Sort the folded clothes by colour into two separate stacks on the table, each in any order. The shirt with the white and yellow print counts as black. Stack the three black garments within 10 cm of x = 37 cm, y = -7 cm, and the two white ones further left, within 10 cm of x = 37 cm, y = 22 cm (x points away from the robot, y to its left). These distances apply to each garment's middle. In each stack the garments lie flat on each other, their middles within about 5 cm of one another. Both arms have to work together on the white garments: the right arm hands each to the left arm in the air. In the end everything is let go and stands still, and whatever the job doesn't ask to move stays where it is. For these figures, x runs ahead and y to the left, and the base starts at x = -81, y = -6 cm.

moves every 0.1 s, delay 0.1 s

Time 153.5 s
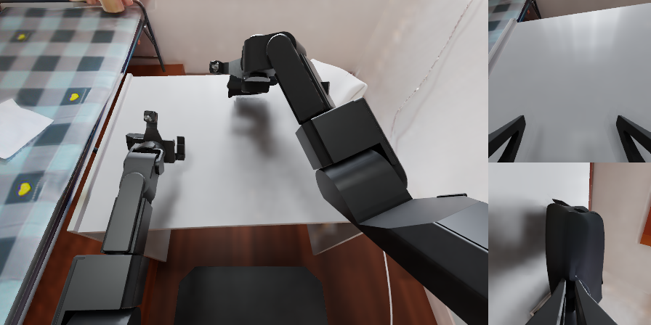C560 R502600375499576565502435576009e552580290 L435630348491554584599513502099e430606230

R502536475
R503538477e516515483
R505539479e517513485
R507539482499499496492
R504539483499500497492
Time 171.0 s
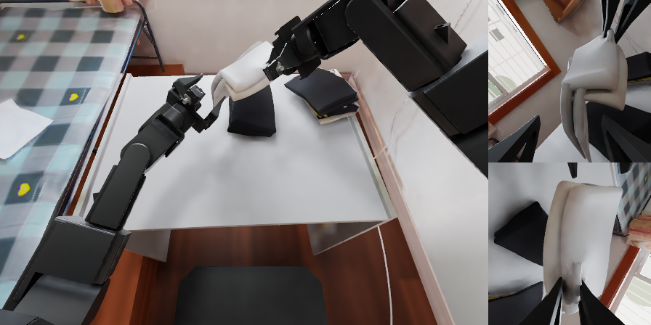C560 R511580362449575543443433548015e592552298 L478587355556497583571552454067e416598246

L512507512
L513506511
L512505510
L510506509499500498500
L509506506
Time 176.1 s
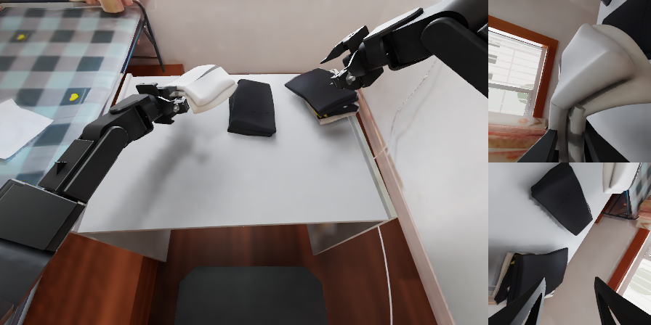C560 R547585362455575548444434550053e617544283 L451601367544525586517592465020e398582256

R540520506499504497500 L458516505502497519490
R541520505499504497500 L459517505502498517490
R542521505498504497500 L459523504501498514490
R542520505499504497500 L459526504500497511490
R541521506499505497500 L462531503499497507490
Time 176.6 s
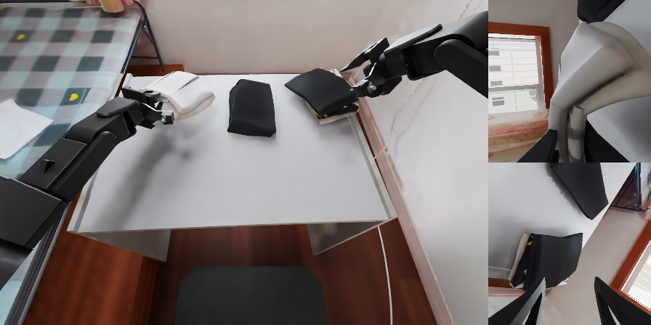C560 R562592365458576550444435552053e621542279 L436609370535531589493595470020e393577257

R540523505499505497500 L464532503498498504490
R536527506499505497500 L466533503498498503490
R532531506498505497500 L471533503499497502490
R523535507498505497500 L481532502498497501490
R514537508499505497500 L492531500
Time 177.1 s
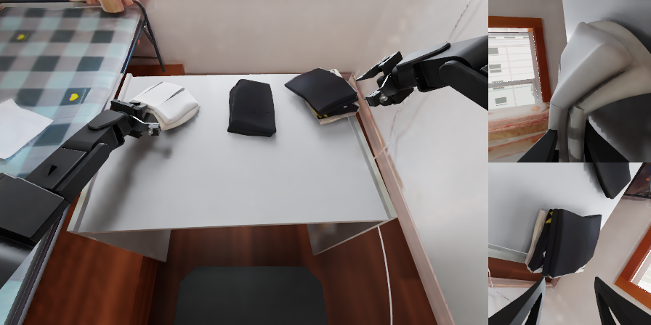C560 R577603369464577553445437555053e622543277 L423621371532532589489595470020e393577258

R500531506499503498500 L497525499
R494524503 L497521499
R497511503 L497515499499500501520
R501504502 L498513498498499502520
R500502501 L497512497497499502518
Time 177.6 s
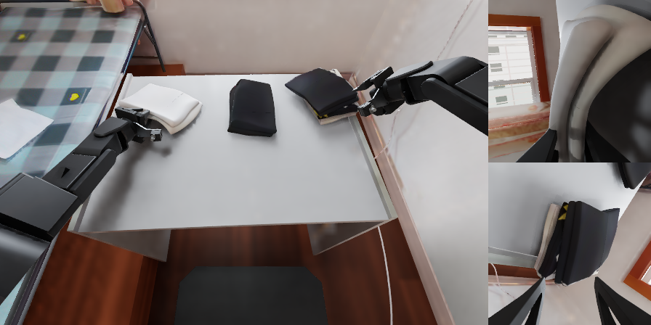C560 R579613371468578553446439558053e619548279 L422628372532531589490595470029e397579260

L500507497
L499505498
L499505498
L499505498
L497503494
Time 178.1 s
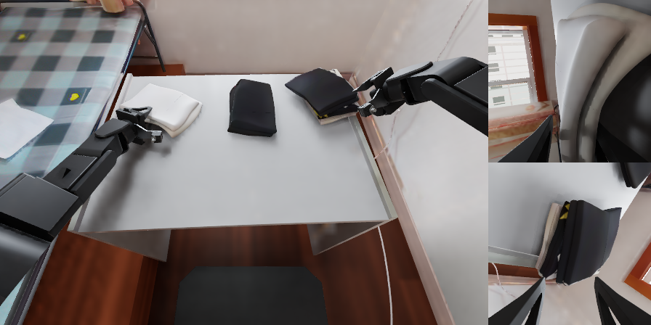C560 R579614371468579553446439558053e619548279 L421629372531533589489594469039e396579260

L496502489
L492499478
L488498471
L484499474
L484492481
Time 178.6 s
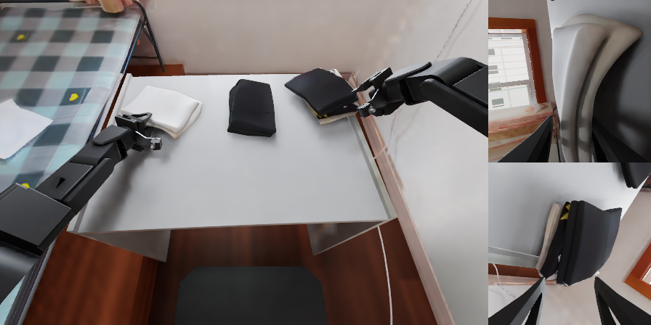C560 R579614371468579553446439558053e619548279 L421631365532534588488594468039e394579255

L488485486
L489485486
L489491487
L491494487
L491495490
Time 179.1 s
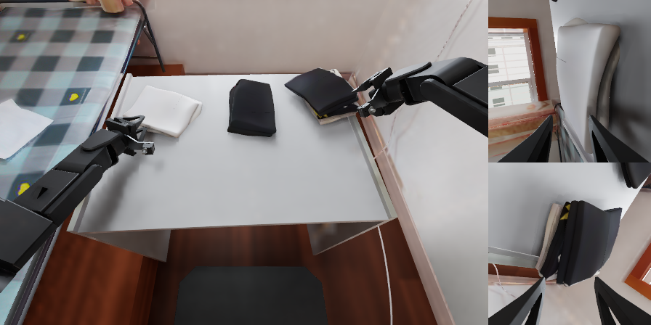C560 R579614371468579553446439558053e619548279 L419627360532533589488594469039e389578249

L490494491
L490493492
L490492491
L490493491
L491496493
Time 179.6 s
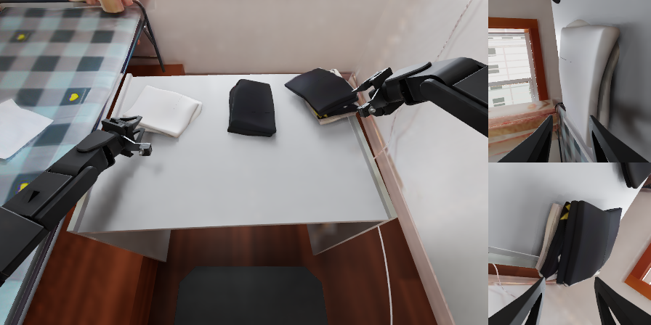C560 R579614371468579553446439558053e619548279 L419625358532533589488594469039e387576247

L492497495
L492498496
L492498495
L492498496
L492498496
L493499497
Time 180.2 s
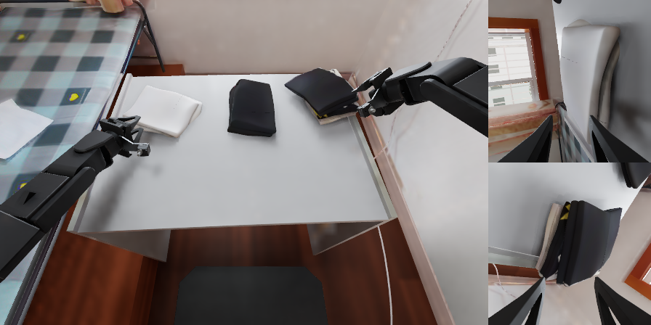C560 R579614371468579553446439558053e619548279 L418624357532533589488594469039e387576246

L497500498
hold
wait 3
R499505502
R497509504
R494519509500501500500
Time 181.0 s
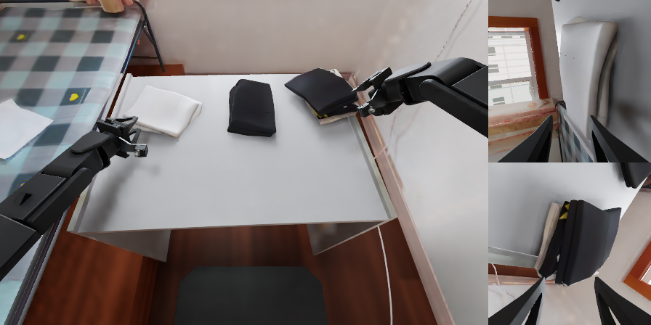C560 R579614372468578554446439557053e618548280 L416624356532534589488594469039e386575245

R491526513500502499500
R492531512498502499500
R494531510
R500524508
R504519506498503499500
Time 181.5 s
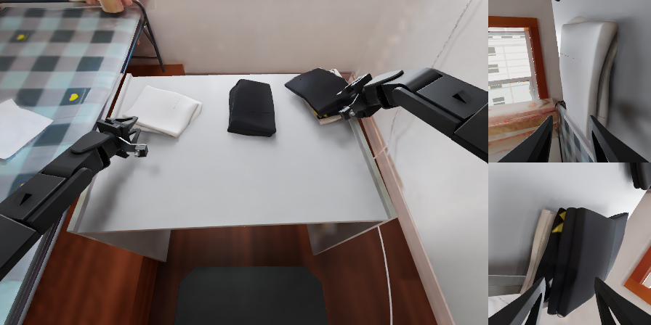C560 R573624378468578554446438557053e609553286 L416624356532534589488594469039e386575245

R505511503499502500460
R503505501500501500460
R501502501500500500460
R501504498499501500477
R503507497498501499486
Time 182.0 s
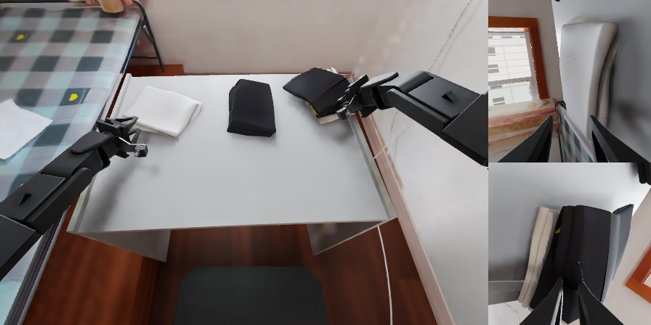C560 R573626380469578555446438557014e606554288 L416624356532534589488594469039e386575245

R502507497498501500486
R503507497499501500486
R502507497
R502502498
R502498499
R500484501
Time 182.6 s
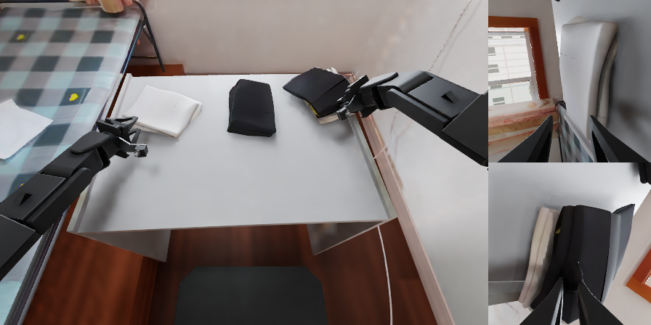C560 R573626380469578555446438558014e606553288 L416624356532534589488594469039e386575245

R498471504
R496454509
R495439514503499501488
R495428518505499501489
R495428518505499501489
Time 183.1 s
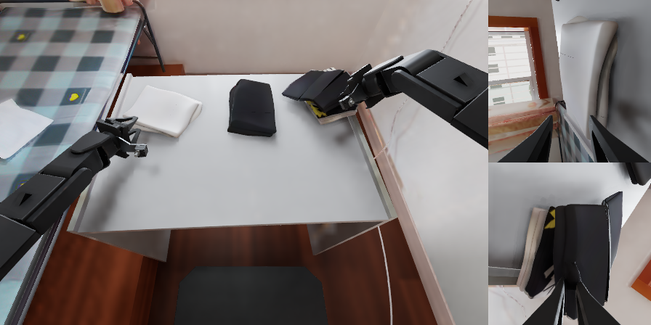C560 R572616380472582550446443562011e608548290 L416624356532534589488594469039e386575245

R496432515504499501489
R496433515504499502490
R496438514505499502490
R498445512505499501490
R499459508504500501490
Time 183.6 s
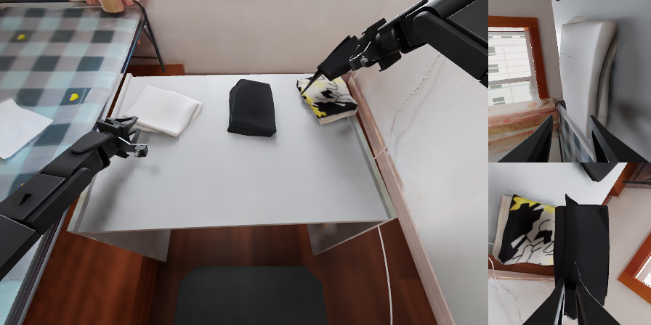C560 R569591386471581551446443561011e609537293 L416624356532534589488594469039e386575245

R500468507503500501490
R500478504503499502490
R501483504503499501490
R501487503
R502487503
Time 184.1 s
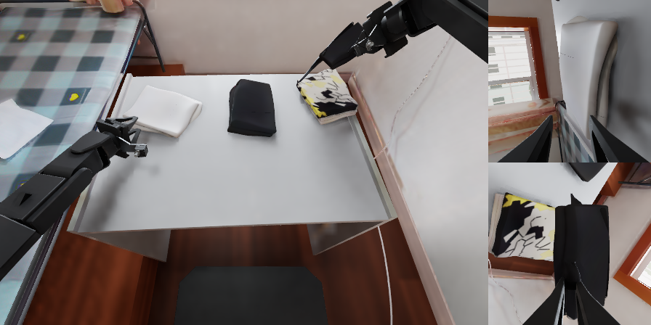C560 R569585387471581551446442560011e609533294 L416624356532534589488594469039e386575245

R502486503
R502487503
R502489502
R502493501
R500497501
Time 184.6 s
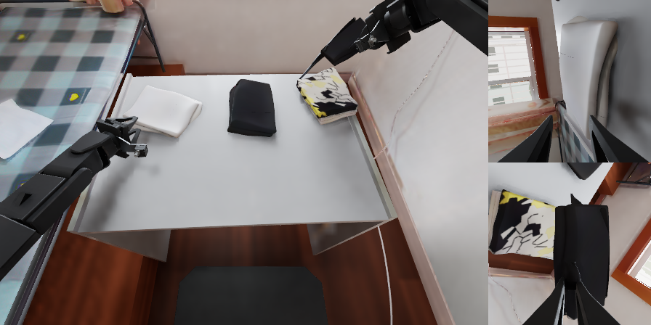C560 R569582387471580553446441560011e609532294 L416624356532534589488594469039e386575245

R500498501
R500498501
hold
hold
hold
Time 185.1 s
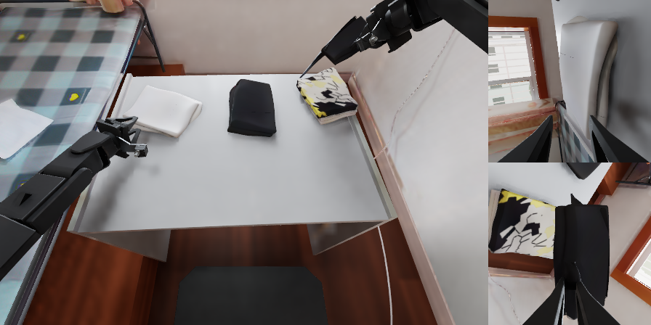C560 R569582388471580553446440559011e610532293 L416624356532534589488594469039e386575245

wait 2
R495500500500503501490
R489500501500506502490
R474503501501509503490
R459507500500511504490
R445511498499510505490
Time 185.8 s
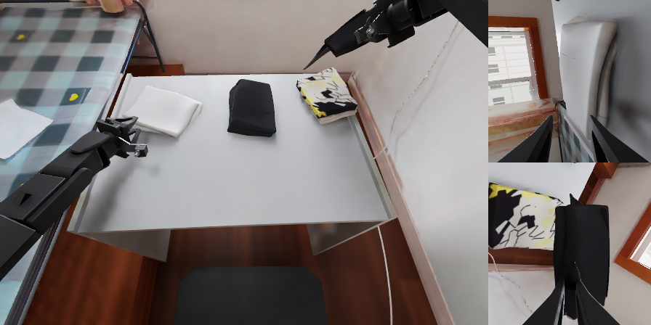C560 R568580389480578559458439567011e606537294 L417624357532534589488594469039e386575245

R444507500500511505490
R449504501500512506490
R452504501500512506490
R453506500500513506490
R452509499499513506490
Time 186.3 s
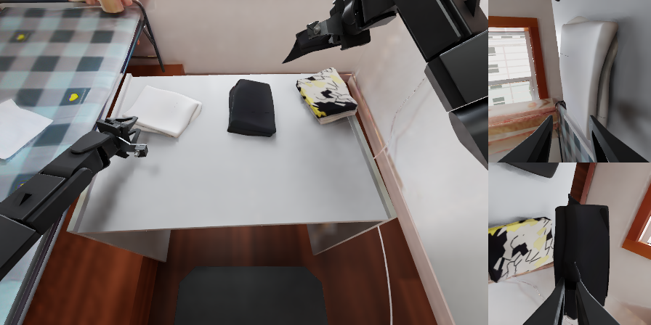C560 R550580391491576565477435573011e592551299 L416624356532534589488594469039e386575245

R452512498498511506490
R453511499498509506490
R456511499498508505490e461513504
R457510499498507503490
R458510499498504501490
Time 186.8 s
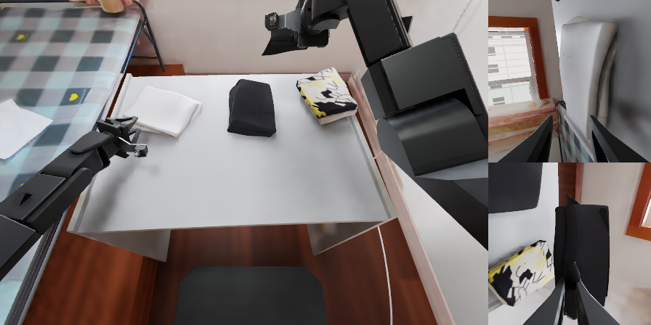C560 R531580392499574567497433574011e572562301 L416624356532534589488594469039e386575245

R455510499497502502490
R457508499
R458505500
R459505497
R459509492
